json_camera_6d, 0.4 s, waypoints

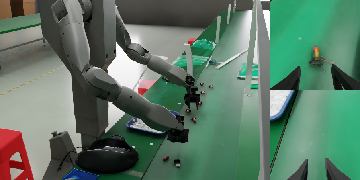R 230 253 1624, 17 35 92, 97 7 -21, 27. L 382 115 2015, 0 79 -61, -100 0 0, 48. Base. Camera 876, 0 -94 -34
{"right": {"position": [0.230, 0.253, 1.624], "rotation": [0.139, -0.934, 0.328, 0.975, 0.071, -0.212], "gripper": 0.027}, "left": {"position": [0.382, 0.115, 2.015], "rotation": [0.002, -0.612, -0.791, -1.000, 0.002, -0.004], "gripper": 0.048}, "base": [0.000, 0.000, 0.000]}

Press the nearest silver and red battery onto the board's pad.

{"done": true}
